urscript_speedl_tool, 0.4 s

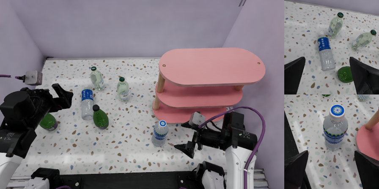R 159 649 236, -85 37 37, 39 -3 92, 86. L -311 569 368, 7 31 95, 97 -22 0, 86. Camera 838, 1 84 55, 100 -2 0

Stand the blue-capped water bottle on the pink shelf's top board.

speedl(in_tool([-0.057, 0.027, 0.014, 0.01, 0.02, 0.17]), a=5) # right
rq_move(0) # right
speedl(in_tool([0.000, 0.000, 0.000, 0.00, 0.00, 0.00]), a=5) # left
rq_move(0) # left
